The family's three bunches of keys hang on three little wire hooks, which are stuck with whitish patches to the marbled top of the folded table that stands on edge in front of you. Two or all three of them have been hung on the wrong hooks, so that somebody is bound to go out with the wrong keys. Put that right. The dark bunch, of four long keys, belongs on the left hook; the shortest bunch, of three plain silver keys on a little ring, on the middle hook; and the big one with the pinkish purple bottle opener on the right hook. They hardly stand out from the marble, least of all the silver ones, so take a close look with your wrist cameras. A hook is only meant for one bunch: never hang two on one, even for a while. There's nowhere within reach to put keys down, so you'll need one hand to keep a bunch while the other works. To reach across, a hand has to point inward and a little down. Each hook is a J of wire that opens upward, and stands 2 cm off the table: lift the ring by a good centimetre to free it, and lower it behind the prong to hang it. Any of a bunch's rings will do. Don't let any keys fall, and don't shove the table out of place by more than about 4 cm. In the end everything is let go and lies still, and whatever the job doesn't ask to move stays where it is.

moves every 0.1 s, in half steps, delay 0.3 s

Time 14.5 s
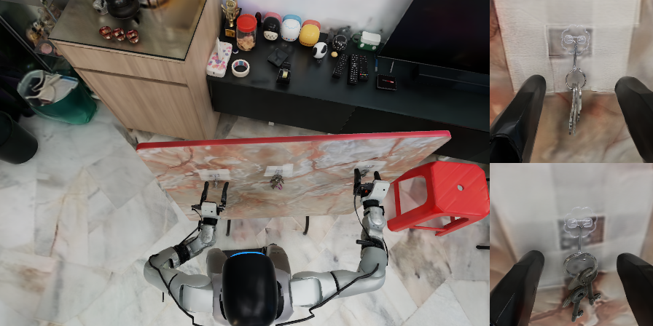C570 R606741329508524597600502491050e584711247 L475748323511496599599500489048e434733250

R498494506502500500484 L498502506500500500484
R500490506502500498484 L500502506500500500484
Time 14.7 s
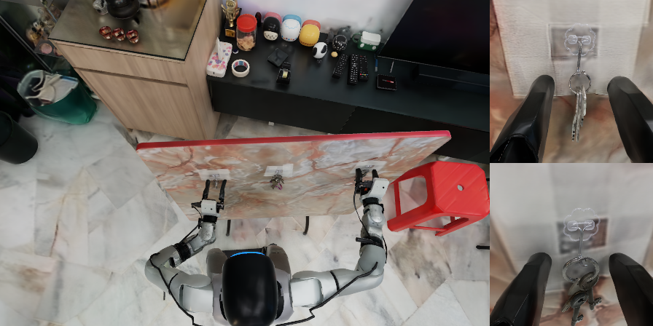C570 R606742330508526596600501491040e584712248 L475749324511496599599499489036e435733251

R498494504500498500484 L498500504500500500487
R498496502500498500492 L498500504500498500489
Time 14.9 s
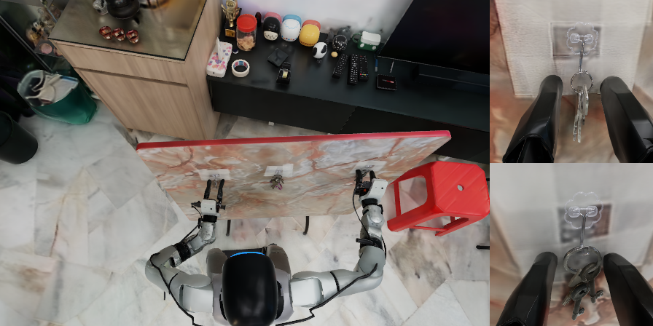C570 R606744330508526596600502491030e584713247 L474749325511496599599499489024e435733251

R498496502502500500492 L498500504500498502489
R500496502502500500492 L498500504500498502493
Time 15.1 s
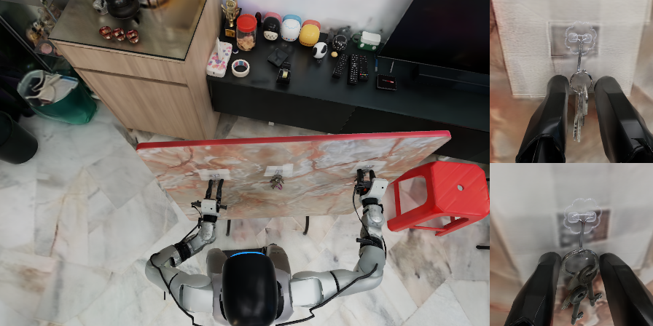C570 R606743330509526596600501491027e584713247 L475749325511496599599499489018e435734251

L498500502500500502493
L498500502500500502493
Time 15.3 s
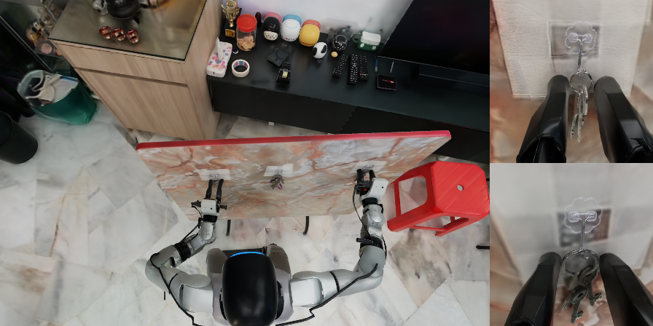C570 R606743330508527596600501491027e584713248 L475749325511496599599499489017e435734251

hold
hold
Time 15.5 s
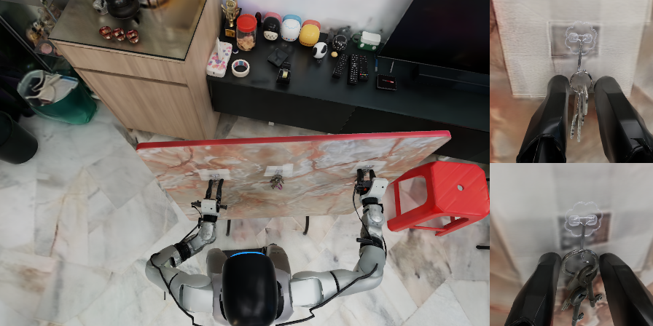C570 R606743331508526596600501491027e584713248 L475749325511496599599499489017e435734251

hold
hold
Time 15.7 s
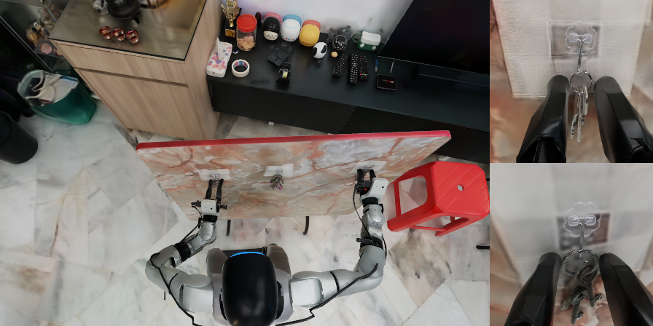C570 R606743331509526596600501491027e584713248 L475749325511496599599499489017e435734251

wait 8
R498492496 L498492498
R499486492 L498486494
R499480482 L499480484
R502478474 L504478474
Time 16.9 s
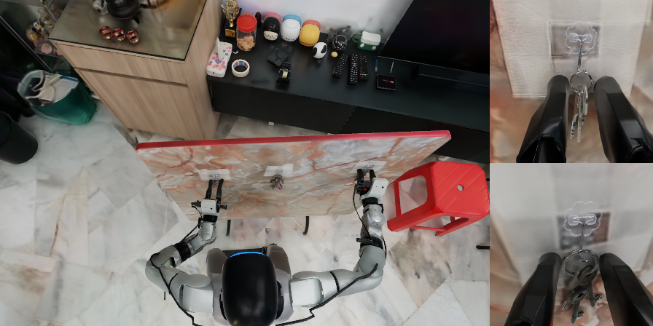C570 R606743330508526596600501491027e584713247 L475749325511496599599499489017e435733251

R485478455502498500490 L490482451498500498490
R466480439502496502490 L477488430496502500490
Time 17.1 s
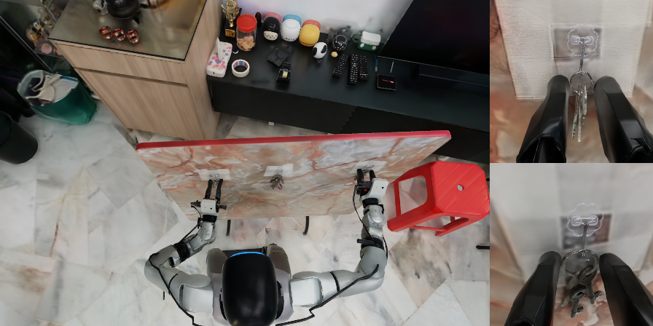C570 R605742329508527596600500492027e585711246 L474748324510496599599500490017e434733251

R418480448502488502490 L433494433486502499490
R380482465504484504490e493436491 L404494447478502498490
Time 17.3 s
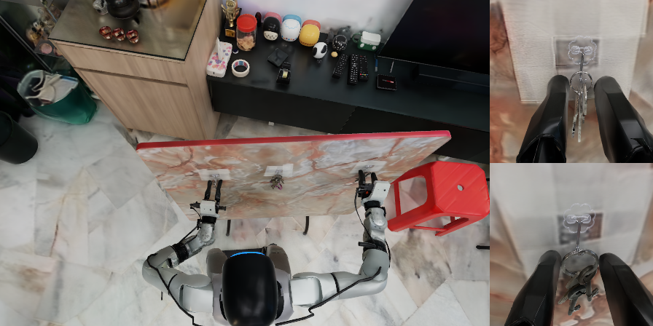C570 R606741326508528596600500492027e585708244 L473746322510496599600500490017e433731249

R355490483502482506490e492460501 L376500467466500498490
R350494491502484504490 L375504479458498495490
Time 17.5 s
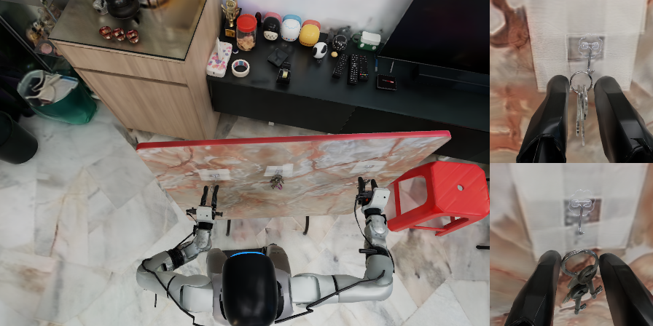C570 R603740320507530595600498493027e585702241 L469745317510498600600502490017e429727245

R344490501502482502490 L377508487462496495490
R346500495498482500490 L380512489468496494490
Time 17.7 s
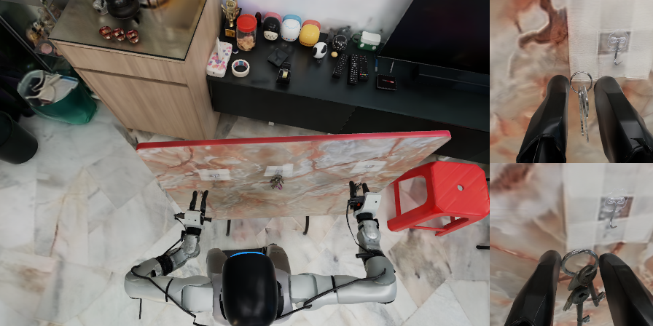C570 R596739317504530595600499496027e585697240 L462745313509503600599504490017e426720241

R349514487492482497490 L404510493480496495490
R351520483490482495490 L414510494488494499490
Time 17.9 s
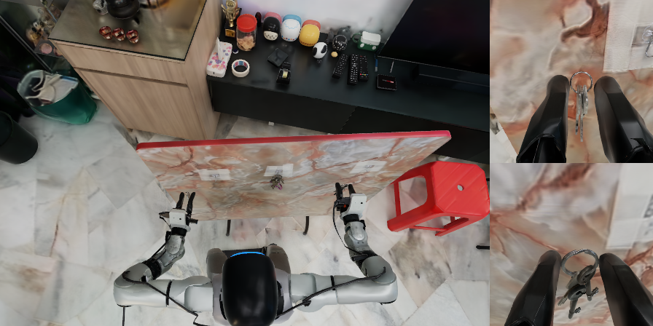C570 R581739316499530595600500501027e585695240 L448744311510517598599503489017e423707237

R351528479488482493490 L450508494494496500490
R353532477486482493490 L466508494496496502490
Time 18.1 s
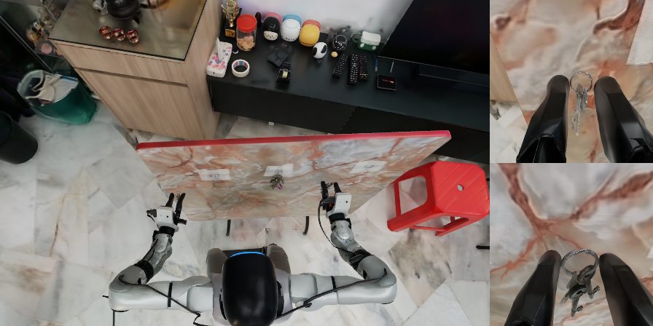C570 R568737317494528596600502505027e585698240 L440745311511525596599500489017e423700235

R353532477487482491490 L482506493
R355532475487482491490 L484506493
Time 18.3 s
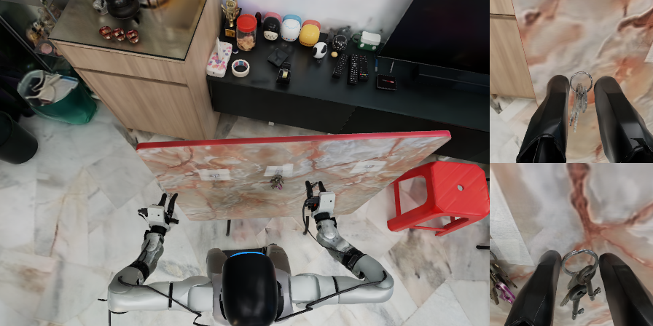C570 R558737317491528596600502509027e586704240 L436745311511527596599498489017e424698235

R355532475487482491490 L486506493498496504490
R359530476489482489490 L486506495498496504490
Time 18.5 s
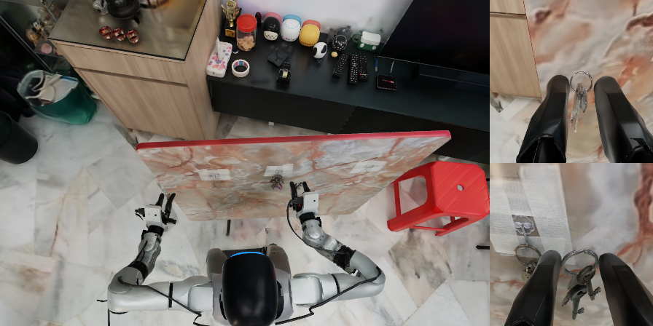C570 R542738317485530594599503515027e584715245 L434745311511527596599498489017e424698235

R359528478491482489490 L490504497
R363528480493484489490 L492502497
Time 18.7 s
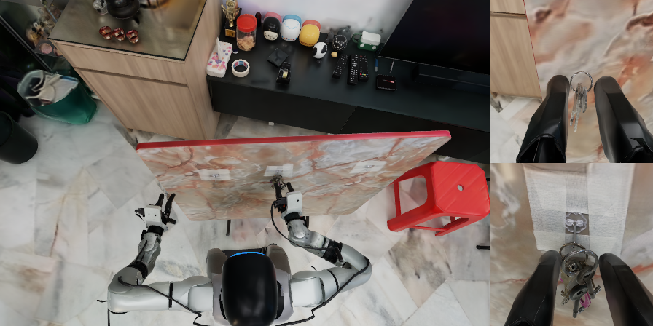C570 R528739316480532593598504520027e579724252 L434745310511528595599498489017e424698235

R363524482493484491490 L496502498
R365520484495486492490
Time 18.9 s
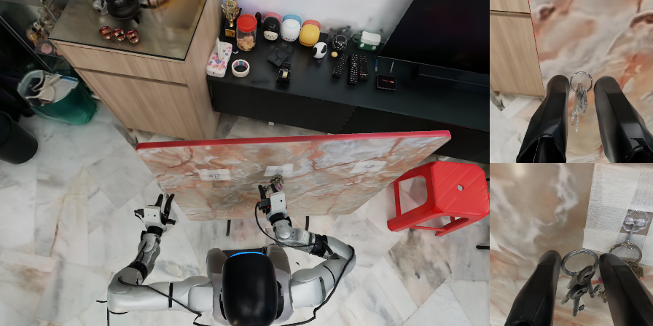C570 R515740315475534591597504525027e570731260 L433746310510528595599498490017e424698235

R374516497497492492490
R383514506499496492490
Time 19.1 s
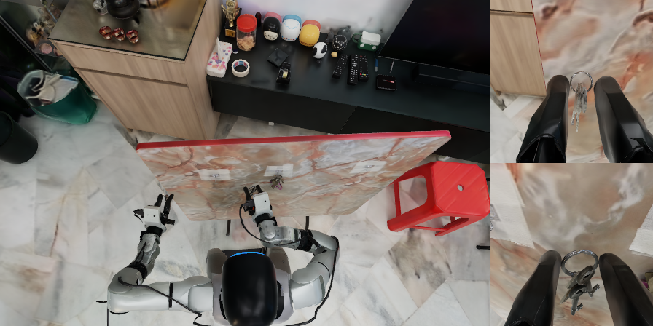C570 R503741314472536589596503529027e560735266 L432746310510528595600499490017e424698235

R411510512500500494490
R433506513502502496490
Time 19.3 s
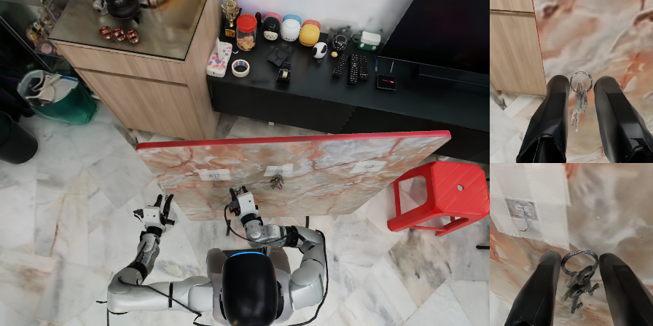C570 R491742313469538587594503533027e550736270 L432746310510529595600499490017e424698235

R464502505
R478496498
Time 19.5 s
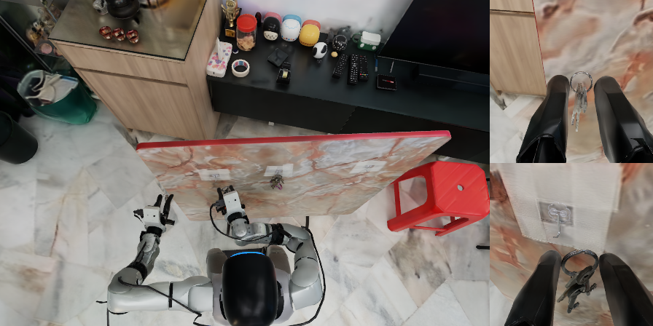C570 R481743314469540587594501533027e540736272 L432746310510529595600499490017e424698235

R487494491
R487492489
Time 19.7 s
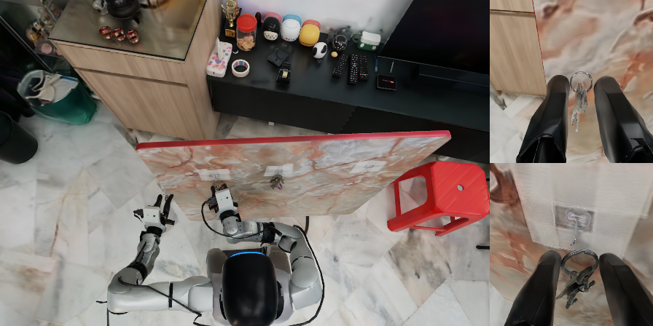C570 R477744316472540587595500531027e535735272 L432746310510529595600499490017e424698235

R487490489504494502490
R487490487502494502490
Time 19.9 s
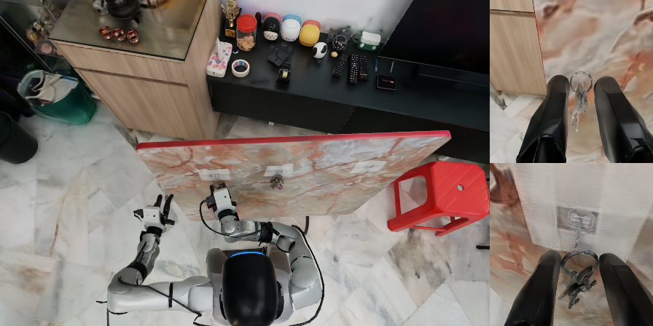C570 R477745317473541587595500530027e534735272 L432746310510529595600499490017e424698235

R489492489
R492496493
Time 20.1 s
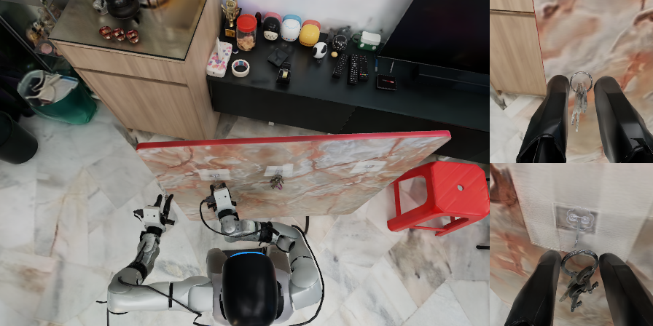C570 R477745317473540587595500530027e534735272 L432746310510529595600499490017e424698235

R496500496
R498500498
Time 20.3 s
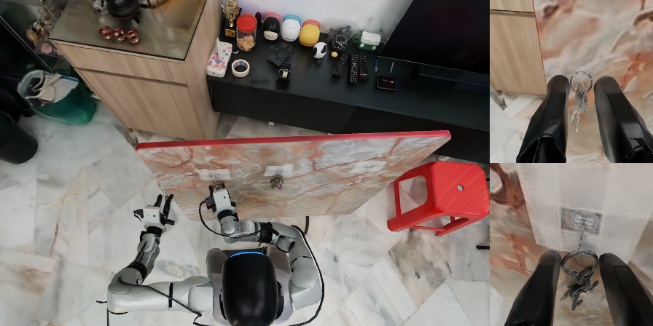C570 R476744316471540587595500531027e534735272 L432746310510529595600499490017e424698235

hold
hold
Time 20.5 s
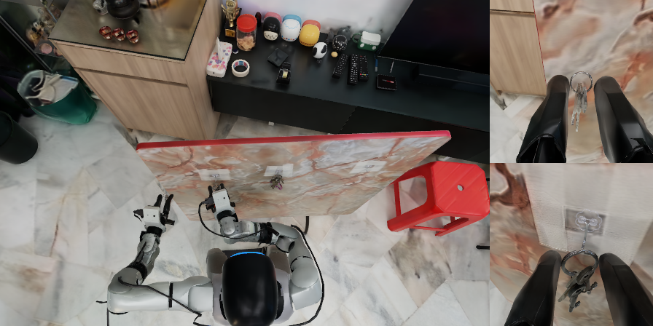C570 R475744316471539587595500532027e534735272 L432746310510529595600499490017e424698235

hold
R497504510
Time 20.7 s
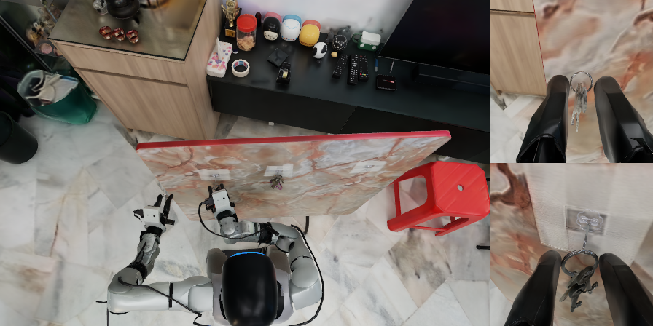C570 R475744316470539587595500532027e534735272 L432746310510529595600499490017e424698235

R497510520
R498514530
R500514534
R500512534
